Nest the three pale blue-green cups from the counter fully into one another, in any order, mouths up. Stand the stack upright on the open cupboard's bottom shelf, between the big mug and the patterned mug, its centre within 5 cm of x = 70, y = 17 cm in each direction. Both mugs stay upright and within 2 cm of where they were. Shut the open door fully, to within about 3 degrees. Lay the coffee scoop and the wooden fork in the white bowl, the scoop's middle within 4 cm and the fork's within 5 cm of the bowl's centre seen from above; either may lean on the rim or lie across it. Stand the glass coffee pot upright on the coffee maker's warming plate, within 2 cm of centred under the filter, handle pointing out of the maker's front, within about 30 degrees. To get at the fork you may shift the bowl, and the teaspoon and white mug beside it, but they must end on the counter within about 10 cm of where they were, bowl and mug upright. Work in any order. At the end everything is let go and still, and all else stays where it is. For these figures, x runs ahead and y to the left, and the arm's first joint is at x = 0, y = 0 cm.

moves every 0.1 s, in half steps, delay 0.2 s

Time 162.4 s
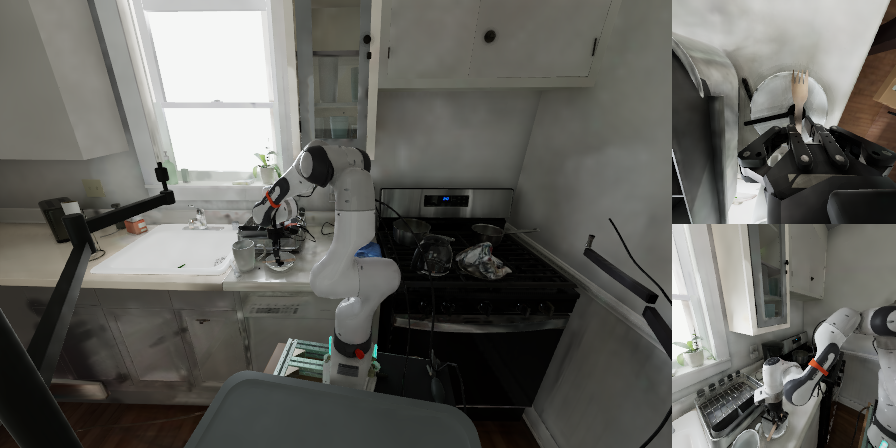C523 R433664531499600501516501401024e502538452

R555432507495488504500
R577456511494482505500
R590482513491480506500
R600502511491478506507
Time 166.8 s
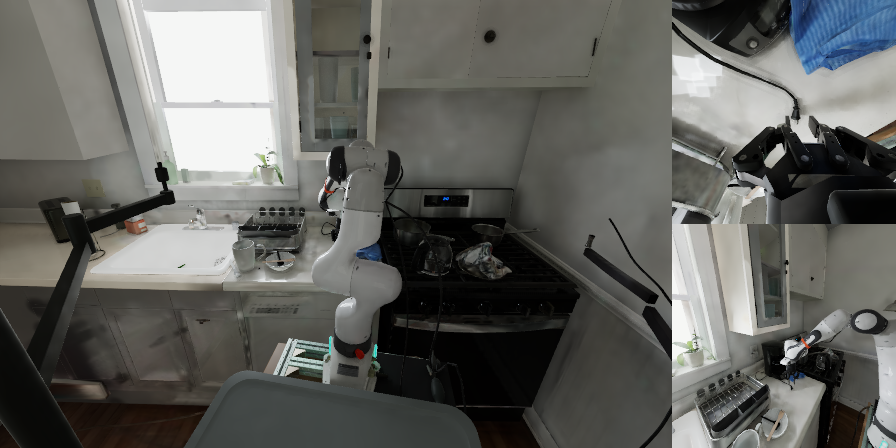C523 R504666553486598488566500425038e522540458

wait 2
R498514496500498500500
R493528492500494500500
R492538491500494500500
R493544492
R496546495
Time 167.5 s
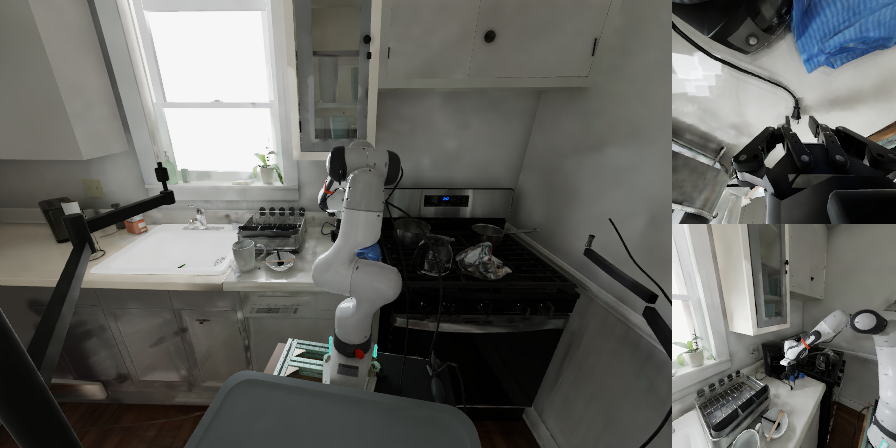C523 R504667552486598487566500425038e522540458

R497546498505498496500
R500534500505498496500
R503522500505496496500
R504512501506496495461
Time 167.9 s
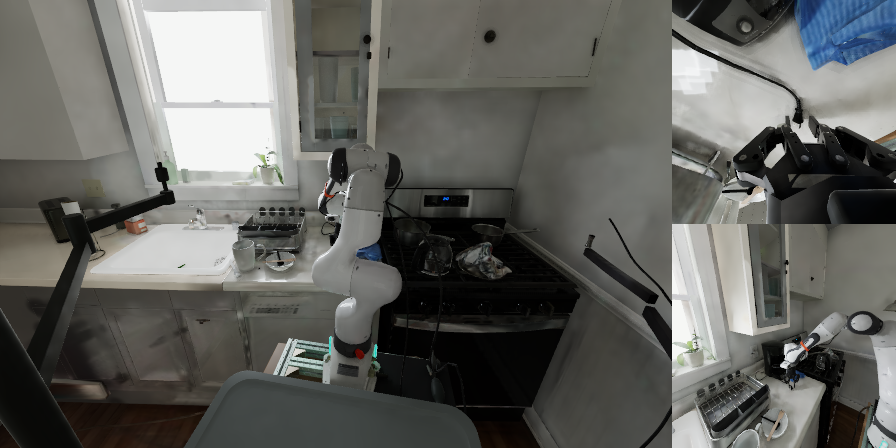C523 R502673551485598486567500425038e523542461

R504508501506496495461
R504506501506498495465
R506506499505498494475
R493494502505500494479
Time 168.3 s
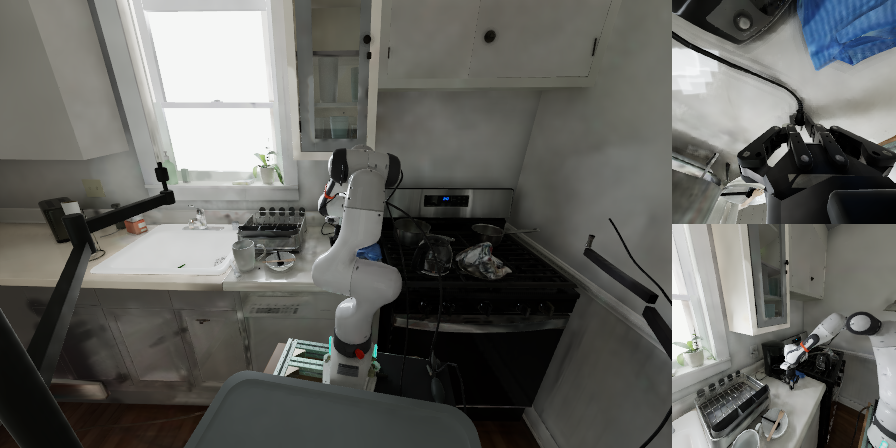C523 R502674551484598486567500426020e523542462

R482480504504502495479
R459480511502516497479
R439480517502528497490
R422482526501538498490
